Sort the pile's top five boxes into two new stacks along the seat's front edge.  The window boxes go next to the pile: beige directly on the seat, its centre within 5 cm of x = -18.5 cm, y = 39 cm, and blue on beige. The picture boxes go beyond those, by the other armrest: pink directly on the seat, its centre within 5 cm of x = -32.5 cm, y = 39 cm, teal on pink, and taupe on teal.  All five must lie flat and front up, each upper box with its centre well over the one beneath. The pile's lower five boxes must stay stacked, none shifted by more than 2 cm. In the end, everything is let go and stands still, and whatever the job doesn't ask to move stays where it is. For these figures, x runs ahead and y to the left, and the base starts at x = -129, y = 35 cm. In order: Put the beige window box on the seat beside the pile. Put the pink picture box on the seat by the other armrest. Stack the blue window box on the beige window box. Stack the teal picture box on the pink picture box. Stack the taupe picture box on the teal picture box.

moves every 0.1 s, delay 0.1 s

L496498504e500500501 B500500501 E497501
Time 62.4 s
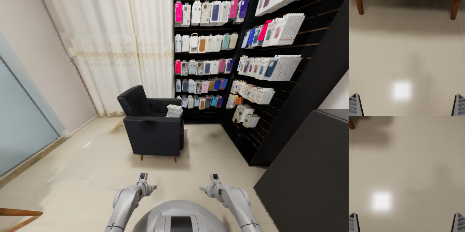C530 R563717347499588547600501501119e551610232 L447714349499586551600501500119e437610229 E500530

L486491514502498502500e499501505
L469481529505496505500e498501511
L454469544508494507500e497501517
L438454558511492509500e497501523
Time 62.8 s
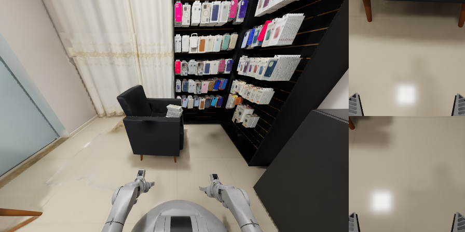C530 R562717347499588547600501501119e551610232 L439710356494584554600505503119e436610232 E500530

L424440566513489510500e496501529
L413424571515487511500e496499535
L403408571517485513500e495498539
L394393566518483513500e495495544
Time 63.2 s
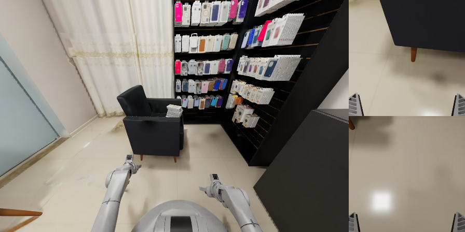C530 R562716347499588547600501501119e551610232 L406685380472571565596518521119e435610243 E500530

L435430539512489508500e497496529
L432421532512488508500e497494531
L402395527516481509500e496490540
L428417520513486507500e497492531
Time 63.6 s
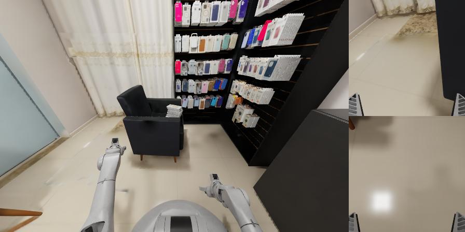C530 R562716347499588547600501501119e551610232 L371652395450553568586525544119e433608255 E500530

L430411510513485507500e498489533
L400387491516477508500e497484543
L428413493513483505500e497487533
L434413483514483504500e498484534
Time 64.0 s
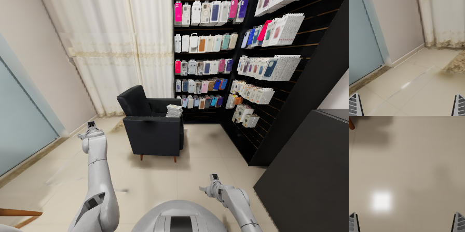C530 R562716347499588547600501501119e551609232 L337614395428534561569523569119e431603270 E500530

L409399454516475504500e497477543
L436422466512482503500e498481533
L444429457513481501500e499478534
L427427422516473499500e498469541
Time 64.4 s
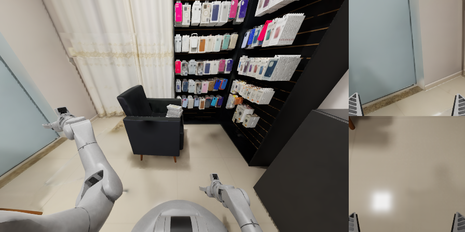C530 R563716347499588547600501501119e551610232 L309583381413521543547512588119e430595284 E500530

L424424397519467497500e499459549
L441446392519468493500e500453548
L458471392518469489500e501448546
L475496396517471486500e502444542
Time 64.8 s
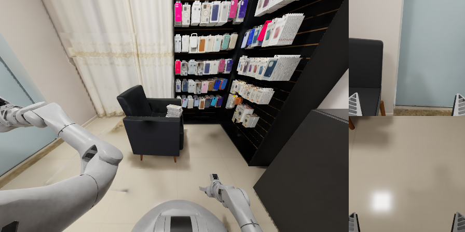C530 R562717347499588547600501501119e551610232 L281562338403522506504489599119e430581299 E500530

L493517407516474483500e503441537
L510535421515476480500e504438533
L526547439513479478500e505435528
L540554459512483476500e506433523
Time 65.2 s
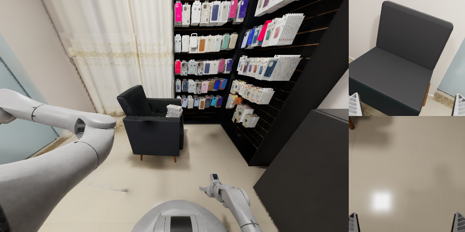C530 R562717347499588547600501501119e551610232 L280574299415548477462476590119e431559313 E500530

L552557480512487475500e507432517
L561554497511491475500e508431511
L569548512510495475500e509431506
L573539526509498475500e509432500
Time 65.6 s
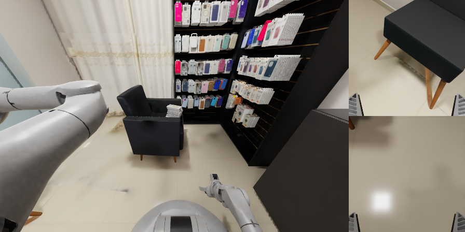C530 R562717347499588547600501501119e551610232 L303599290443577473440483578119e434533319 E500530

L576528535508501477500e509434495
L575517542508504479500e510436490
L574507544508507480500e509439486
L570497545507509482500e508442482
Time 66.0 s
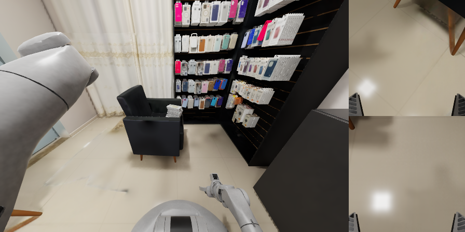C530 R562717347499588547600501501119e551610232 L334612303470594482439496579119e438509317 E500530

L566490543506510485500e509447479
L560483540506511487500e509451477
L554479536505511489500e508456476
L548477532505511491500e508461476
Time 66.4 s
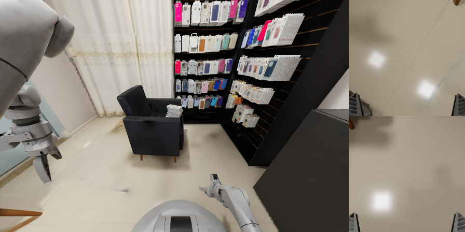C530 R562717347499588547600501501119e551610232 L360610319489599492451502587119e442489310 E500530

L541476528505510494500e508466477
L535477523504509495500e507471478
L528478518503508497500e506477481
L521482514503507498500e504482484
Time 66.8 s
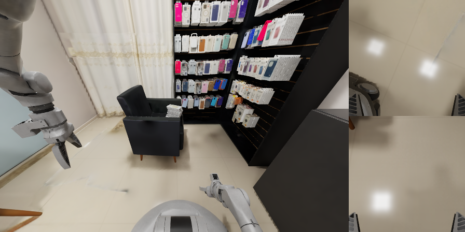C530 R562717347499588547600501501119e551610232 L376602330498600498464501593119e444477302 E500530

L515486509502505498500e503487488
L509492505501503499500e501493493
L504497502e501497497
hold
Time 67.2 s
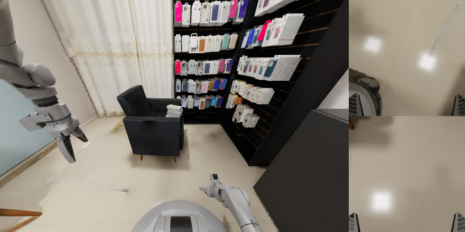C530 R562717347499588547600501501119e551610232 L382597333500600500469500595119e446472298 E500530

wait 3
B505498499
B509497497
B514495495
B518493495
B520492494
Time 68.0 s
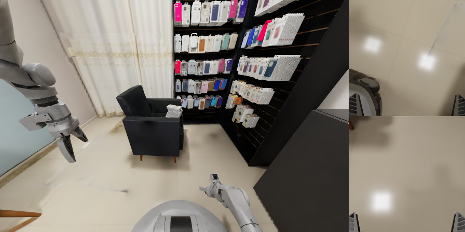C530 R563717347499588547600501501119e551610232 L382597334499600500470500595119e446472298 E500530

B520492494
B521491494
B521491494
B521491494
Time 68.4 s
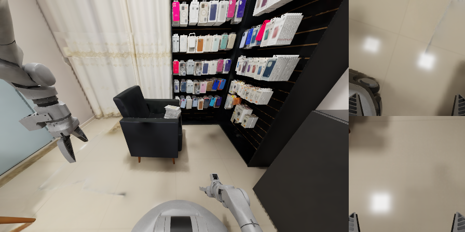C530 R564717350499588547600501501119e551610235 L383597337499600500470500595119e447473301 E500530

B521491494
B521491494
B521491495
B520491495
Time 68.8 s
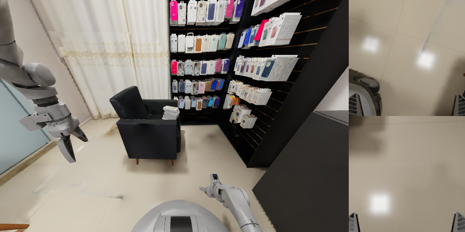C530 R568718349499588547600501500119e555611233 L387599336499600500471500596119e450474300 E500530

B520491494
B520491494
B521491494
B521492494
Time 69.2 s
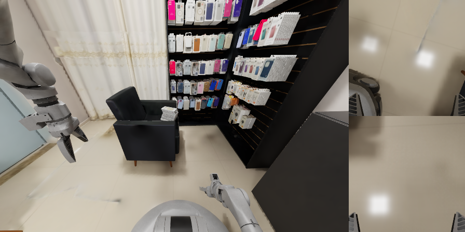C530 R565715348499588547600501501119e553608233 L385596335499600500471500596119e448471299 E500530

B521492494
B521492494
B521491494
B521491494
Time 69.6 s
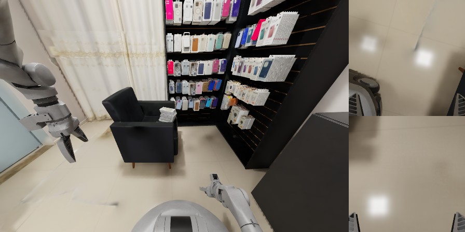C530 R565718348499588547600501500119e552611233 L384598336499600500471500596119e448473300 E500530

B521491494
B521491495
B521491495
B521491494
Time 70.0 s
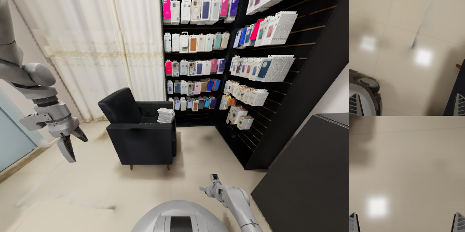C530 R563717346499588547600501500119e551610231 L382598334499600500471500596119e446473298 E500530

B521491494
B521491494
B521491494
B521491494
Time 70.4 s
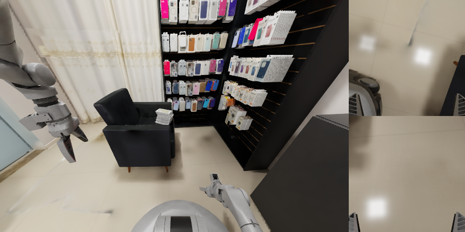C530 R567719349499588547600501500119e553612234 L386600338499600500471500596119e449475301 E500530

B520491494
B520492494
B520492495
B521492495
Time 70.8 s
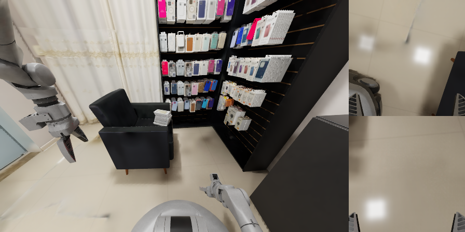C530 R565718351499588547600501501119e553611235 L384599338499600500470500596119e448474302 E500530

B521491494
B521491494
B521491494
B521491494
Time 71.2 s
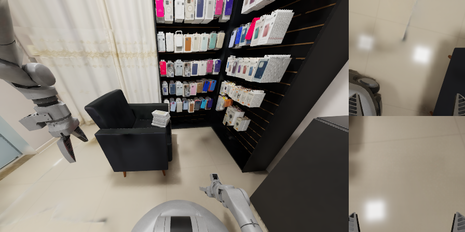C530 R565718348499588547600501501119e553611233 L384599335499600500470500596119e448474299 E500530

B521491494
B521491494
B521491495
B521492494
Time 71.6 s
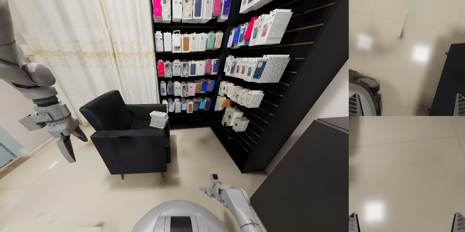C530 R564717351499588547600501502119e553610235 L383598336499600500470500595119e448473301 E500530

B521492494
B521492494
B521491494
B521491495
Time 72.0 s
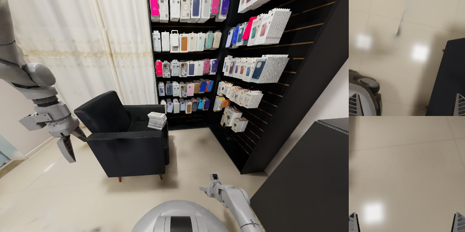C530 R567717348499588547600501501119e555610233 L386598335499600500470500595119e450473299 E500530

B521491495
B521491494
B521491494
B521492494
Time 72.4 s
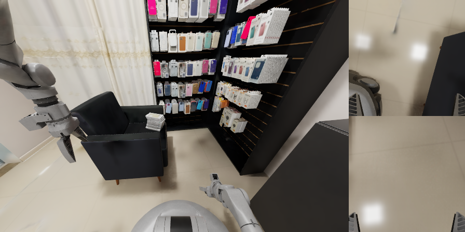C530 R566720349499588547600501500119e553613234 L385600337499600500471500596119e449475300 E500530

B521492494
B521492494
B521491494
B521491494
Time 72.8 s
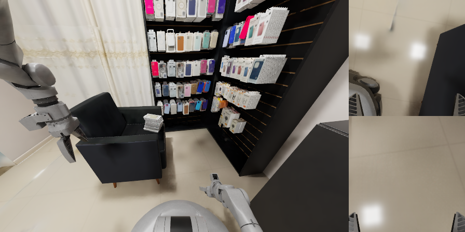C530 R565718348499588547600501501119e553611232 L384598334499600500470500595119e448474298 E500530

B521491494
B521491495
B521491495
B521492494
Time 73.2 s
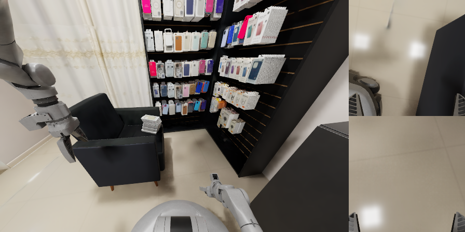C530 R567718350499588547600501500119e554611235 L386598338499600500471500596119e450474302 E500530

B521492494
B521492494
B521491494
B521491494
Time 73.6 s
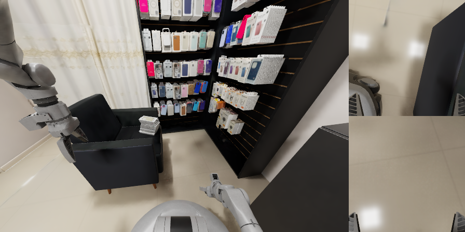C530 R560715346499588547600501501119e548608231 L379596333499600500470500595119e443471297 E500530

B521491494
B521491494
B521492495
B521492495
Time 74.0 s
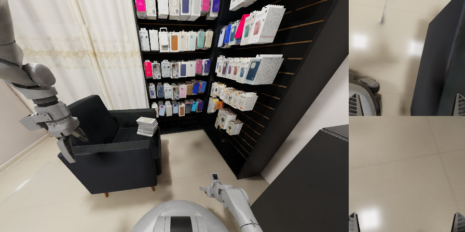C530 R564715346499588547600501501119e552608230 L383596333499600500470500595119e447471297 E500530

B521492494
B521491494
B521491494
B521491494
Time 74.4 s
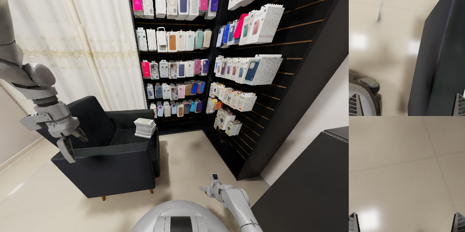C530 R566716347500588547600501500119e552609232 L385596336499600500472500596119e449472300 E500530

B521491494
B521492494
B521492495
B521492494
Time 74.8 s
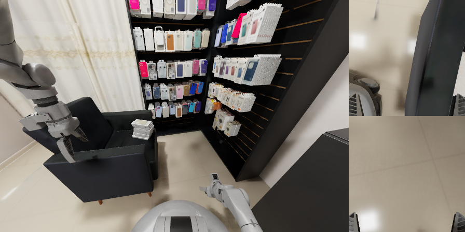C530 R566715350499588547600501500119e553608235 L385595338499600500471500596119e449470302 E500530

B521492494
B521491494
B521491494
B521491495
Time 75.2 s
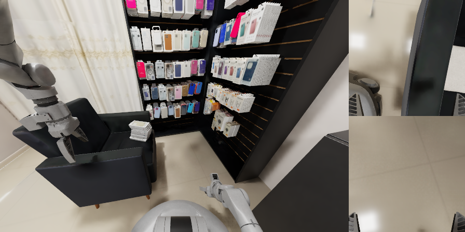C530 R565719348499588547600501500119e553612233 L385599336499600500471500596119e448475300 E500530

B521491495
B521492494
B521492494
B521492494
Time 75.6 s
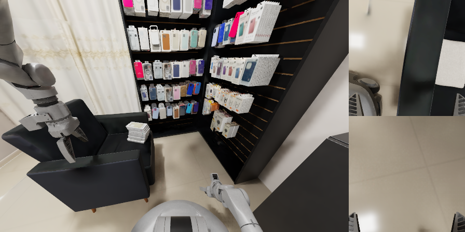C530 R564716343499588547600501500119e551609228 L383596331499600500471500596119e447471295 E500530

B521492494
B521491494
B521491494
B521491494
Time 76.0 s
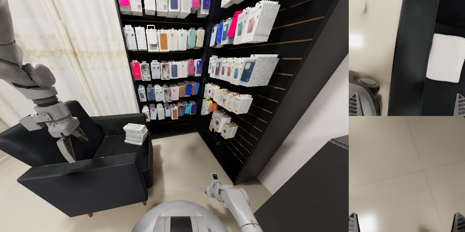C530 R564719347499588547600501501119e552612232 L383599334499600500470500595119e447474298 E500530

B521492494
B521492495
B521492495
B521492495
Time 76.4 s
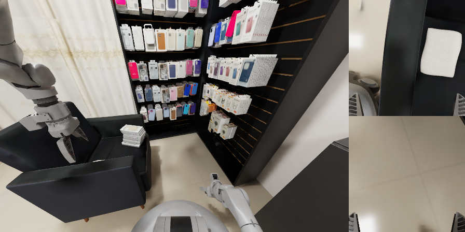C530 R565717348499588547600501501119e553610233 L384598335499600500470500595119e448473299 E500530

B521491494
B521491494
B521491494
B521492494
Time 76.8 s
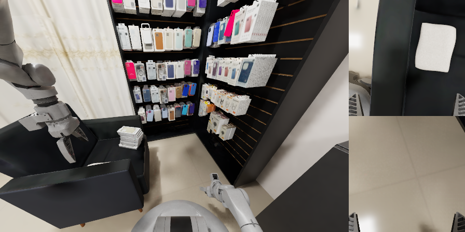C530 R565716348499588547600501501119e552609233 L384597335499600500470500596119e448472299 E500530

B521492494
B521492494
B521492494
B521492494
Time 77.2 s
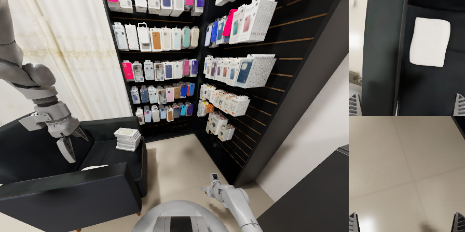C530 R565718349499588547600501500119e552611234 L384598337499600500471500596119e448474300 E500530

B522492494
B522491494
B522491494
B521491495
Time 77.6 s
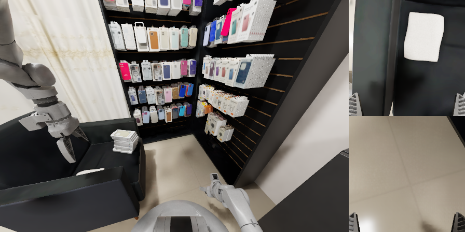C530 R565718347499588547600501501119e552611232 L384598334499600500470500596119e448474298 E500530

B521492495
B521492495
B521492494
B521492494
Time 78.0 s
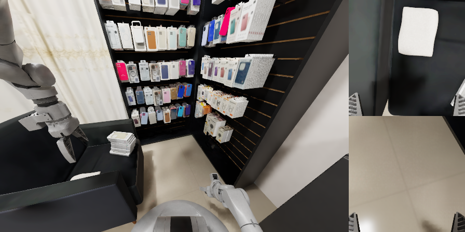C530 R561716347500588547600501500119e548609232 L380596336499600500472500596119e444471300 E500530

B521492494
B521491494
B521491494
B521491494
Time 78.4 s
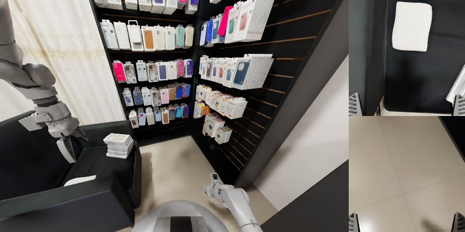C530 R566719346499588547600501501119e554612231 L385599333499600500470500595119e449475297 E500530

B521492494
B522493496
B522495498
B522496499
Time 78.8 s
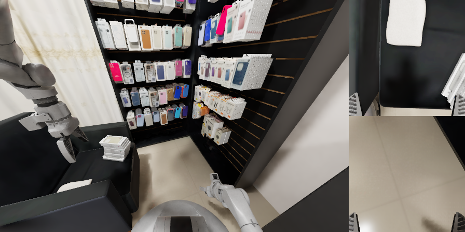C530 R566716348499588547600501500119e553609232 L385596335499600500471500596119e449472299 E500530

B522496499
B522497500
B522497500
B522497500
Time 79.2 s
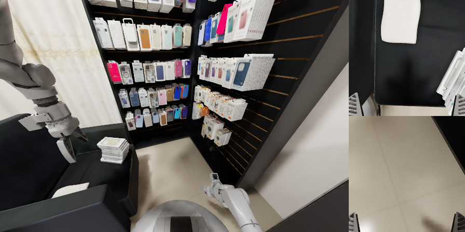C529 R565717349498588547600501502119e554610234 L384598334499600500469500595119e449473299 E500530

B522497500
B522497500
B523497500
B523497500
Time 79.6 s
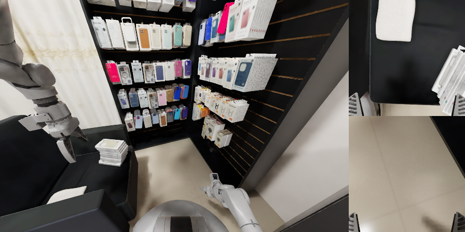C529 R566718349499588547600501501119e554611233 L385598335499600500470500595119e449474299 E500530

B523497500
B522497500
B522497500
B522497500
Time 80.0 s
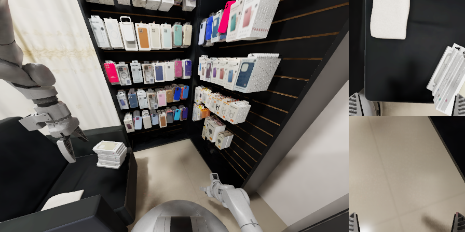C530 R565714349499588547600501500119e552607233 L384594337499600500471500596119e447470300 E500530

B522497500
B522497500
B522497500
B522497500
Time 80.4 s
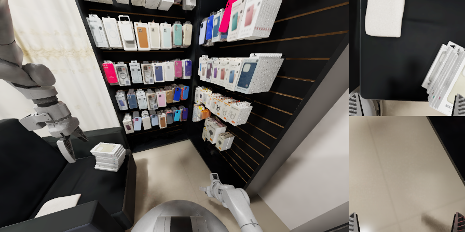C530 R565716350499588547600501500119e552609235 L384596338499600500471500596119e448472302 E500530

B522496500
B522496500
B523496500
B523497500
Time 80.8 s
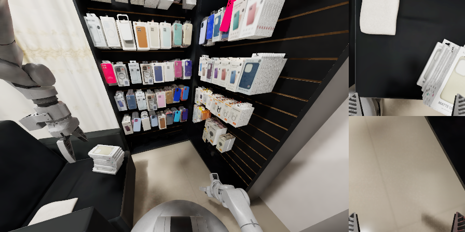C531 R570717348499588547600501500119e557610233 L389597336499600500471500596119e453472300 E500530

B523497500
B523497500
B522497500
B522497500
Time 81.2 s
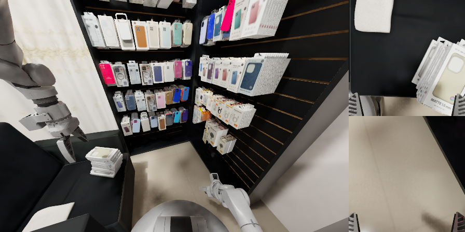C530 R562720345499588547600501501119e550613230 L381601332499600500471500596119e445476296 E500530

B522497500
B522497500
B522497500
B522497500
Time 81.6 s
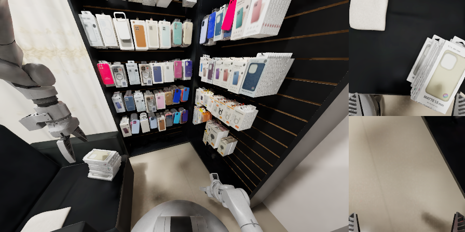C530 R565717348499588547600501500119e552610233 L384598335499600500471500596119e448473299 E500530

B522497500
B522497500
B522497500
B517497500
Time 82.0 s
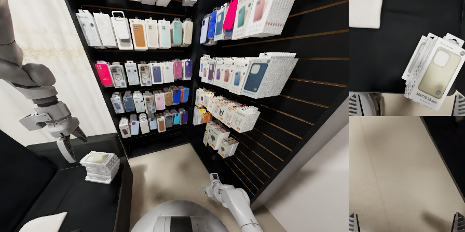C530 R565716347499588547600501500119e551609231 L384597335499600500471500596119e447472298 E500530

B513498500
B508498500
B505498500
hold
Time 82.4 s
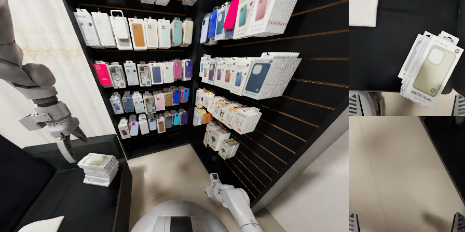C530 R566720346498588547600501502119e555613231 L385601332499600500469500595119e449476296 E500530

hold
hold
hold
E523546
E523545
